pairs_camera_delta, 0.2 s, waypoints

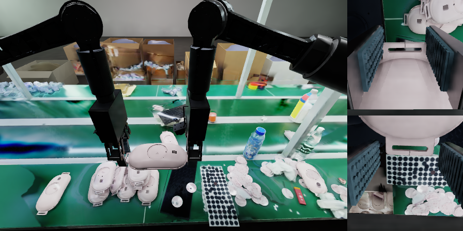R 52 122 458, 0 80 60, -1 -60 80, 51. L -151 125 459, -1 79 61, 0 -61 79, 36. Base. Camera 736, 1 -80 -61

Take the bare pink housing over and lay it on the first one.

R: position x=+1 y=-44 z=-30 rotation rx=+0.2 ry=+0.2 rz=+0.2 grip=+2 | L: position x=+0 y=+0 z=+0 rotation rx=-0.1 ry=+0.0 rz=+0.0 grip=-16 | base forward=+0 left=+0 turn_left=+0.0
